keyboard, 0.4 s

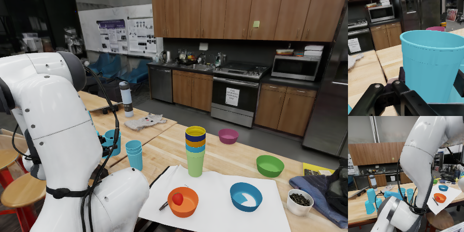R -311 504 774, 83 10 55, 53 14 -84, 64. Camera 653, -2 43 90, 100 4 0

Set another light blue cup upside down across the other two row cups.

> a1 r21 w1 i14 q1 j9 x24
